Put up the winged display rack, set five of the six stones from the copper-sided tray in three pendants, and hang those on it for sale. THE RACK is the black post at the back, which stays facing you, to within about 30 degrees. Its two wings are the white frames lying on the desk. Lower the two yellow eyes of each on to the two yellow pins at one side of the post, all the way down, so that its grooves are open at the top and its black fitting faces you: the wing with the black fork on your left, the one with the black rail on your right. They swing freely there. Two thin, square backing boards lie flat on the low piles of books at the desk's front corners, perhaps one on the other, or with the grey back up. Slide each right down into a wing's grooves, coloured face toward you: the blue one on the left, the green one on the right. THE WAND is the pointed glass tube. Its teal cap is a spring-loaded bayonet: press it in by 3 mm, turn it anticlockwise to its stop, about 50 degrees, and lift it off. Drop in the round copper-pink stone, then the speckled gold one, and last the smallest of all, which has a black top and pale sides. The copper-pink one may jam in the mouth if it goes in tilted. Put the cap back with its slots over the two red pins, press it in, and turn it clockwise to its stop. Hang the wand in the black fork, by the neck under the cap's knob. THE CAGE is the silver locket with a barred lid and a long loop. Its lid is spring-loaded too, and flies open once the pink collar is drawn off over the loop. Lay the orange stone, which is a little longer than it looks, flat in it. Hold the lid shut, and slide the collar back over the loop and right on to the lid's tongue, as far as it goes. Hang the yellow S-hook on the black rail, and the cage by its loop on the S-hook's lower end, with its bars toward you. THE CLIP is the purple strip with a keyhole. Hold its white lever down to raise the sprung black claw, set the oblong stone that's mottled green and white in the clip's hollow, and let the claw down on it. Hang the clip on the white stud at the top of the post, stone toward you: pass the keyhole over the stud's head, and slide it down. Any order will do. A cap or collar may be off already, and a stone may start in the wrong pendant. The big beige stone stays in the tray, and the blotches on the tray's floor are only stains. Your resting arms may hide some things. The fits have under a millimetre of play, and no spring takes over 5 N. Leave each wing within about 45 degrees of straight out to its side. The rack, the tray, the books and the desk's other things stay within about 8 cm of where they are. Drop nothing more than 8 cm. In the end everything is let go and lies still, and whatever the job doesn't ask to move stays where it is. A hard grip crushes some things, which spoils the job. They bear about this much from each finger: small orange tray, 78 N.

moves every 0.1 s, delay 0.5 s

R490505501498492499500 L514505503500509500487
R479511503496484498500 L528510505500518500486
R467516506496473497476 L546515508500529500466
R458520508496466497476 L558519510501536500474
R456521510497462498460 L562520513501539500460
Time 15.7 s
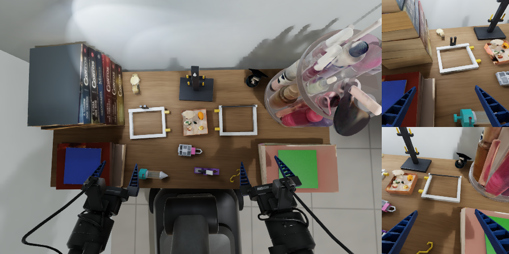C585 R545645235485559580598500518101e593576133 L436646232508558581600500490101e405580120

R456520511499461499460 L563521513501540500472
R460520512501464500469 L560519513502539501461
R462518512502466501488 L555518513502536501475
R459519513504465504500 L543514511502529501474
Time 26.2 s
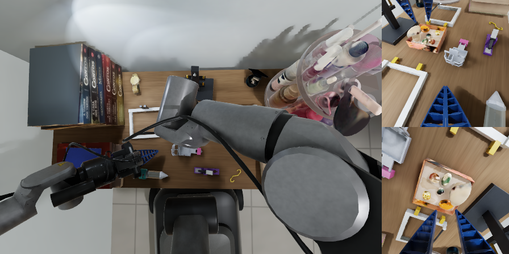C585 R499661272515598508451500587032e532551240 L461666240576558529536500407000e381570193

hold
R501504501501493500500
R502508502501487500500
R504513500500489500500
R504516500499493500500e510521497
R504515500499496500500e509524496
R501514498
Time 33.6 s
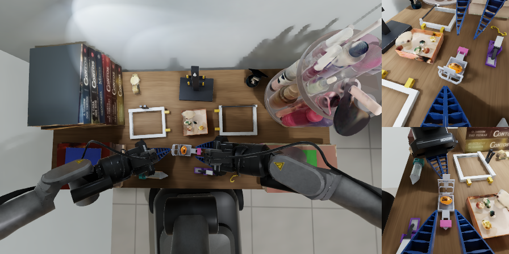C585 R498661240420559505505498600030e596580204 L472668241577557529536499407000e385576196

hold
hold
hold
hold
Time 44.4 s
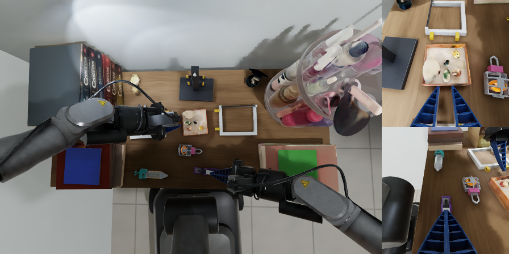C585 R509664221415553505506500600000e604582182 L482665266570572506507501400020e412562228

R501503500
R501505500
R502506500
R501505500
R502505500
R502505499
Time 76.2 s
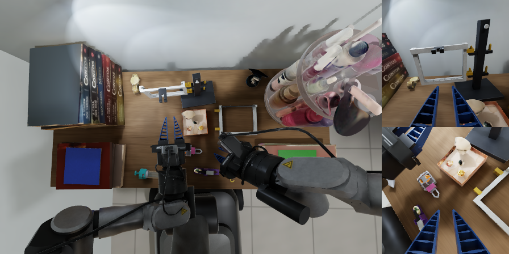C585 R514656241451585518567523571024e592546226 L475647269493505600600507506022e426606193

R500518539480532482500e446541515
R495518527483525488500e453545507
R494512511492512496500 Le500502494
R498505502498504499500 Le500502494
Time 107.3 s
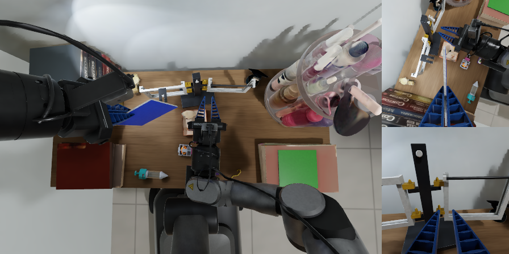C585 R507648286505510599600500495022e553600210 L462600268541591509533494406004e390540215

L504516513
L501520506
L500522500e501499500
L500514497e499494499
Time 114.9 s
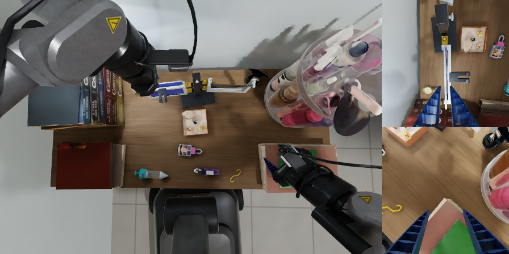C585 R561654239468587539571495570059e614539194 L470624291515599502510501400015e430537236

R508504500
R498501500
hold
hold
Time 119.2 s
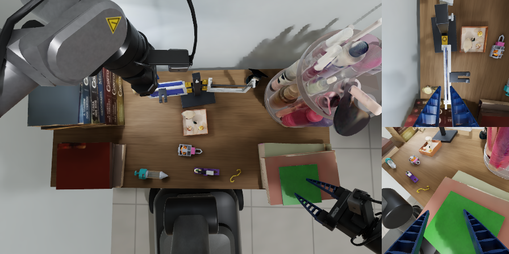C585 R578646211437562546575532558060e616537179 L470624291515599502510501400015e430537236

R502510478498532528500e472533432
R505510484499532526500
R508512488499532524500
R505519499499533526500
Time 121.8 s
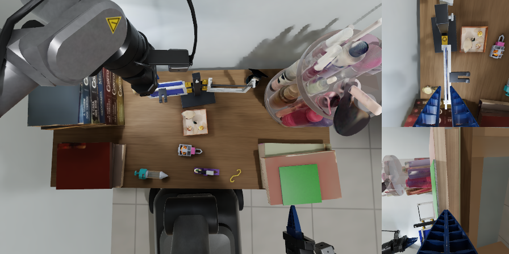C585 R578663195505522597496597478000e584583130 L470624291515599502510501400015e430537236

R500499507
R501499507
R501499507e496500497
R500500507e495501497
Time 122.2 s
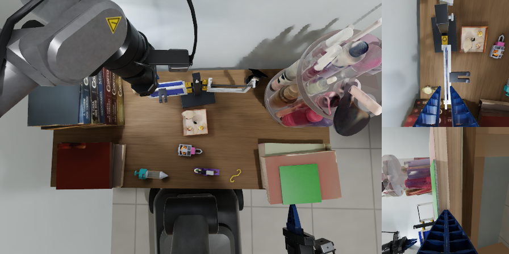C585 R578663197505522597496598478000e583582129 L470624291515599502510501400015e430537236

R501499506
R500499505
R500499505
R501500505
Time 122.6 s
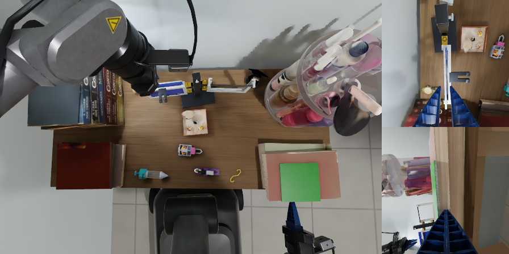C585 R578663199505522597496597478000e583582129 L470624291515599502510501400015e430537236

R501499506
R501499507
R500499507
R500499506
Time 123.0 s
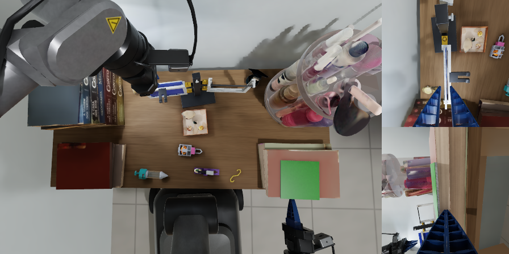C585 R578663201505522597496598478000e582582129 L470624291515599502510501400015e430537236

R500499506
R501499506e497501498
R501499505e496501498
R501499502
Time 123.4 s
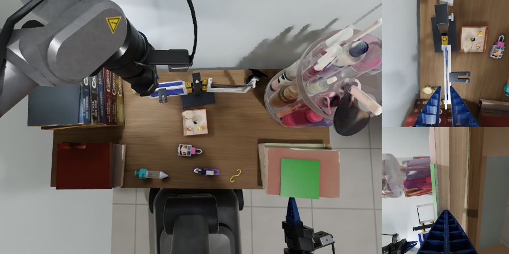C585 R578663203505522597496597478000e583582129 L470624291515599502510501400015e430537236

hold
hold
R500497491500499499500
R500493480500498498500
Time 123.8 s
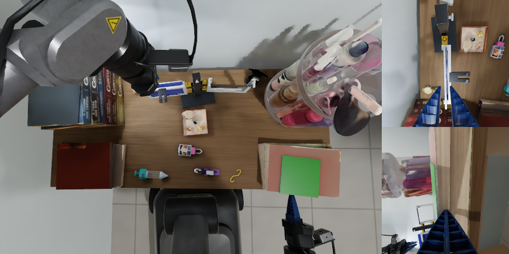C585 R578663205505522597497598478000e583583129 L470624291515599502510501400015e430537236

R501483477499486486500
R501474480499474476500
R505474490499470473517
R504479498499470473517
R503484507500470473540e531467515
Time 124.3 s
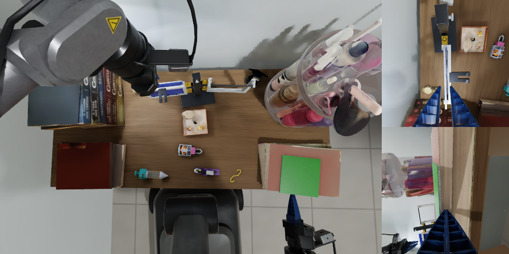C585 R578662203504521598498598479000e583581128 L470624291515599502510501400015e430537236

R503488512500471474529e529467519
R504490518500471473532
R503492520499470473518
R502494524500470473509
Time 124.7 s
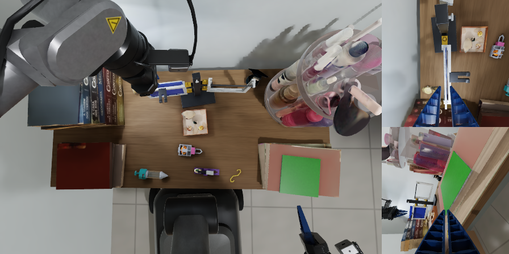C585 R579653197478525594536592485010e594569129 L470624291515599502510501400015e430537236

R502496526500470473500
R502499532500470474500
R501502535499471475500
R501508546500471475500
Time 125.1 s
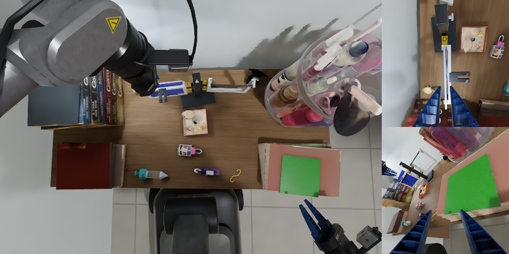C585 R579649202452539579571570508055e606556139 L470624291515599502510501400015e430537236

R500512554501470475500
R500514545502478481500
R498513534502486488500
R498509516501494495500
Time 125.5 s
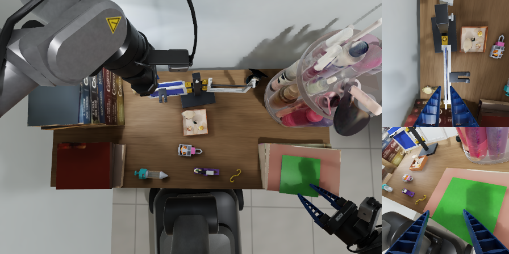C585 R581649213443561555582539541059e615543156 L470624291515599502510501400015e430537236

R499501510
hold
hold
hold
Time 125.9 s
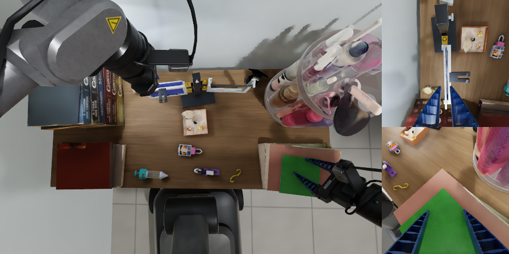C585 R581655230448578536571516568059e617540174 L470624291515599502510501400015e430537236

hold
R499502499
R499504499
R499505499
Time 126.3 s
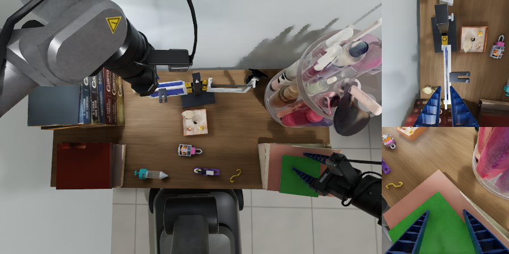C585 R581656233449579535569513571059e617542176 L470624291515599502510501400015e430537236

R500505500
R500503495
R499501490
R498500487
R499500487
R499501486
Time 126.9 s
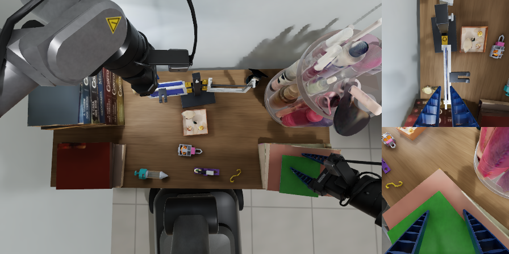C585 R580658232449579535569513571059e617543176 L470624291515599502510501400015e430537236

R499501486
R499501485
R499501485
R500501490
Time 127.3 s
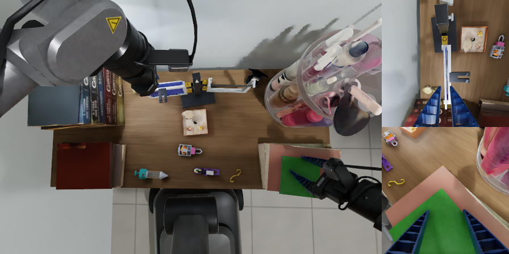C585 R580658229449579535569513571059e617543174 L470624291515599502510501400015e430537236

R500501495
R500501498
R500500498
R500500498
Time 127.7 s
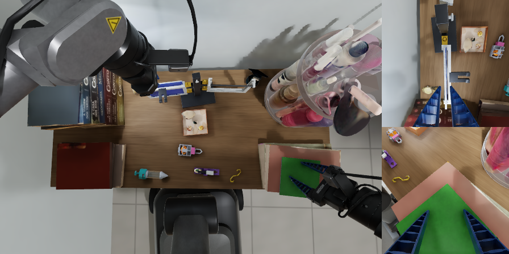C585 R579658225449579535569512571060e617542172 L470624291515599502510501400015e430537236

R500501498
hold
hold
R500496500499499500500
R501491500499498500500
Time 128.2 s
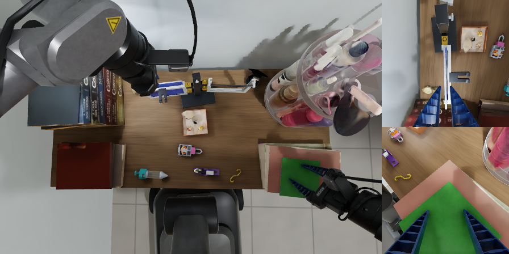C585 R579658223449579535569513571060e617541171 L470624291515599502510501400015e430537236

R503492504500490498500
R504496508500484497500
R506498514500480496500
R506498516500478496500
R506498518501478496500
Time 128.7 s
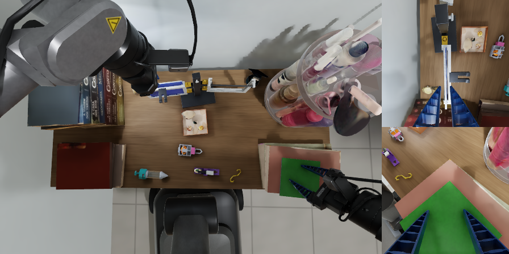C585 R579657222449579534569514571060e617541173 L470624291515599502510501400015e430537236

R505499517501479496500
R503498515501484497500
R502498513501489499500
R501498508501494500500
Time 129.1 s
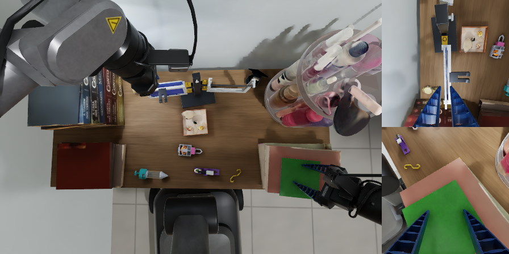C585 R581656223446582519551514585060e617540178 L470624291515599502510501400015e430537236

R500499506
R500499503
R500499502
R500499502
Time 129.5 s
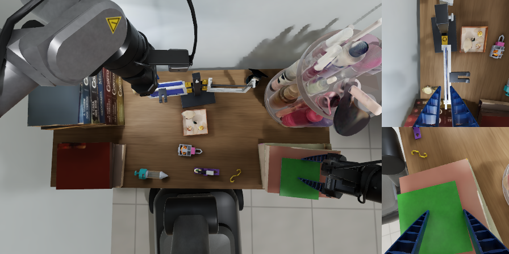C585 R583657227447585504527512596060e616544183 L470624291515599502510501400015e430537236

R500499502
R500499502
R499499502
hold
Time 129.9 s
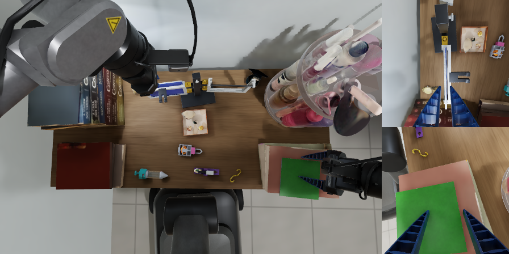C585 R583656228447585503524512596060e616546184 L470624291515599502510501400015e430537236

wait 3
R500502500
R500505500
R500507499
R499507499
R499504494
R499501490
R500500487
R500500488
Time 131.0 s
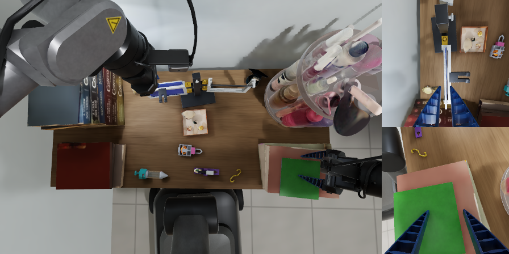C585 R583657229447585503524511597060e616547184 L470624291515599502510501400015e430537236

R499501487
R499501486
R499501485
R500501485
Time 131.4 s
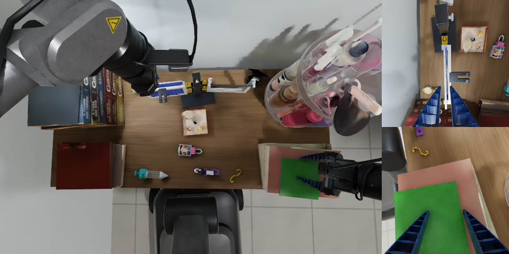C585 R582658227447585503523511597060e616547183 L470624291515599502510501400015e430537236

R500500489
R500501494
R500501497
R500501498
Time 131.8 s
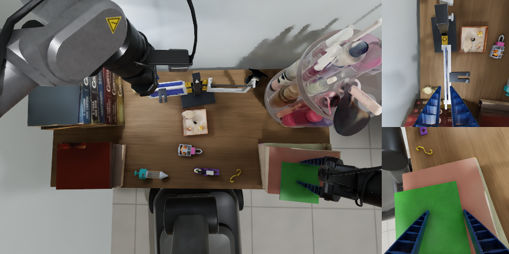C585 R582658223447585504524510597060e616545182 L470624291515599502510501400015e430537236

R500501498
R500501498
R500500498
hold
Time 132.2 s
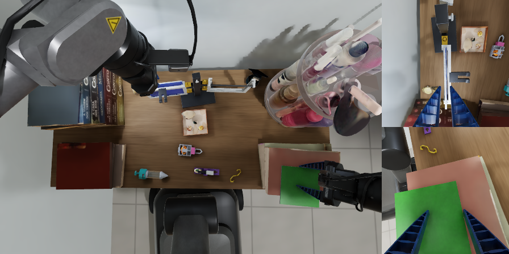C585 R582658220447585503524511597060e617543181 L470624291515599502510501400015e430537236

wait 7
R500493501
R500485502
R500482496500509500500
R500483488501517500500
R502488478499517500500
R502492477498516500500
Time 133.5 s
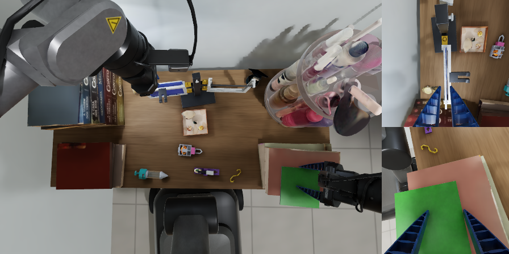C585 R582658219447585503524512596060e616542181 L470624291515599502510501400015e430537236

R501494480498516500500
R501496478498517501500
R501496478499519502500
R500495478498521502500
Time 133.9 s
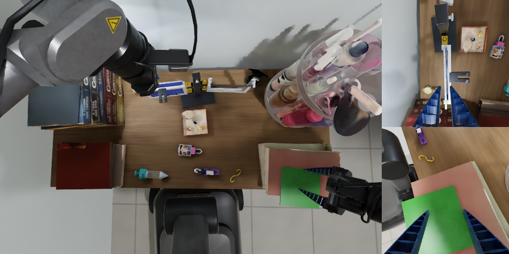C585 R581651217447584512538510592060e616532181 L470624291515599502510501400015e430537236

R499495476499527505493
R498496475501531507493
R498500473501534510485
R497500476502536512489
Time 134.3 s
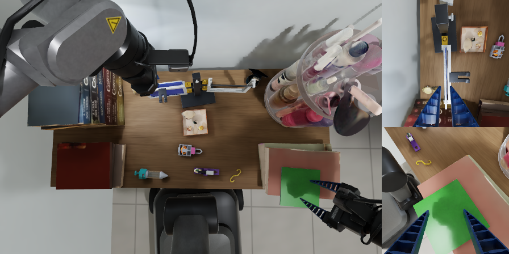C585 R582648210450583525559511580060e614524183 L470624291515599502510501400015e430537236

R497502477503536514483
R496503478504536516489
R498505481506535518490
R498506483508534520495
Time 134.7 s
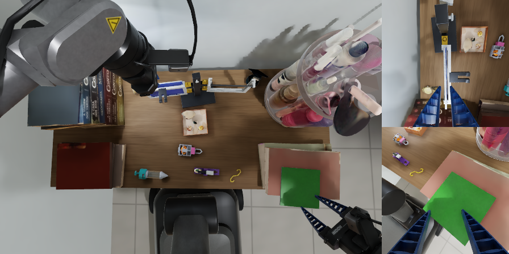C585 R582646202458579545585517551052e614525180 L470624291515599502510501400015e430537236

R498507485510531521500
R496508487511530523500
R497509490512528523500
R497510492513526523500
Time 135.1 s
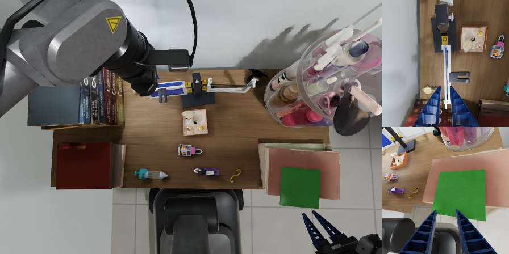C585 R581646194471567568593536504033e616538167 L470624291515599502510501400015e430537236

R497512497515525524500e462541458
R497514502517525526500e454543461
R501518507519524526500
R498522512521521526500
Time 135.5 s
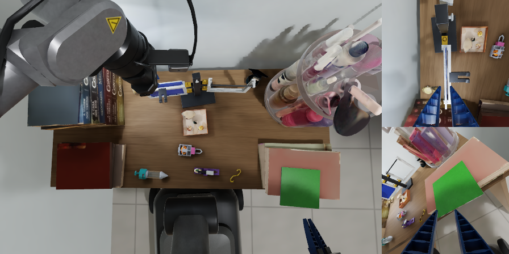C585 R581648189488549586570566472029e611555149 L470624291515599502510501400015e430537236

R498518514518515520500
R502513509512512513500
R504507505505506505500
R502502503
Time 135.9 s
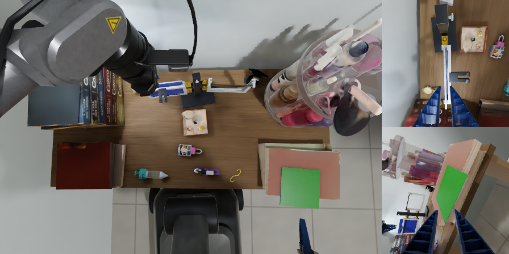C585 R580653187507528596526592471029e596572134 L470624291515599502510501400015e430537236

R502500501
hold
hold
hold
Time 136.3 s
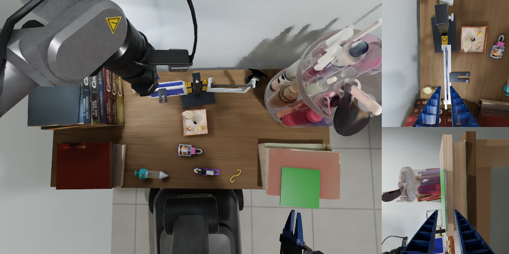C585 R579659191521512597495599489029e577587129 L470624291515599502510501400015e430537236

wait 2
R502500509
R504500517
R506499520
R505499519e496499496
R503499513e491499493
R505499504
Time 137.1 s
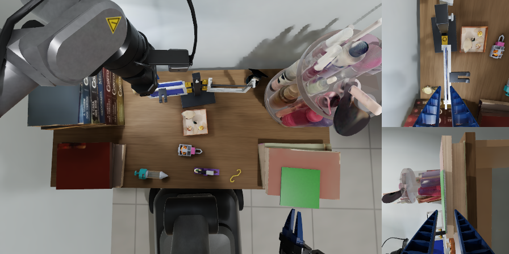C585 R579660192521512597495599489029e576588129 L470624291515599502510501400015e430537236

R502500501500501500471
R500500501501500500471
R500500500501500500485
R500501500500500501495e494499496
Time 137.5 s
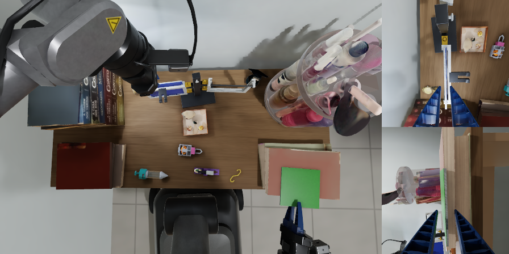C585 R580660199520511597496599489029e577587130 L470624291515599502510501400015e430537236

Re495498495
R500502499
R500502499
hold
